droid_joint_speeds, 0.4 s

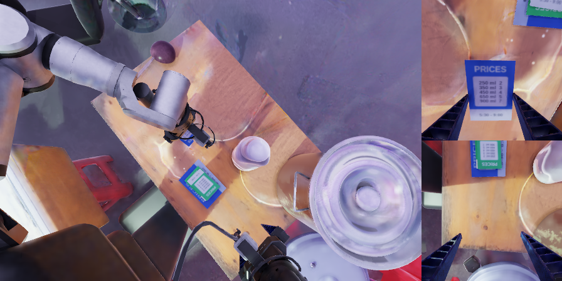R joints -65 -80 67 -133 -83 66 -116, 257 -175 181, -3 26 -96, 100 10 0, 96. L joints -64 68 -77 -108 -104 -66 -70, 315 234 87, -3 -6 -100, -98 -19 4, 71. Camera 306 74 761, 9 9 -99, 75 -66 1

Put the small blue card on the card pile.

[0.00, 0.00, 0.00, 0.00, 0.00, 0.00, 0.00, 0.07, -0.26, -0.86, -0.32, -0.05, -0.37, -0.16, -0.95, 0.34]
